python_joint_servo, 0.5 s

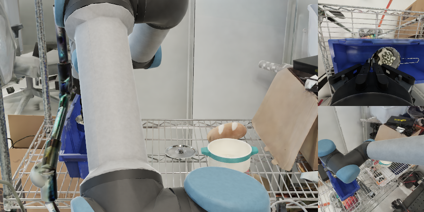R joints -165 -41 73 -128 -91 -78, 723 325 111, 12 1 -99, 99 5 12, 5. Camera -595 68 665, 94 4 -35, 4 -100 0
arm.servo_j([-2.881, -0.717, 1.267, -2.237, -1.597, -1.360])
arm.gripper.move(0.005)

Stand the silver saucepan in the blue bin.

arm.servo_j([-2.881, -0.664, 1.283, -2.305, -1.598, -1.358])
arm.gripper.move(0.000)
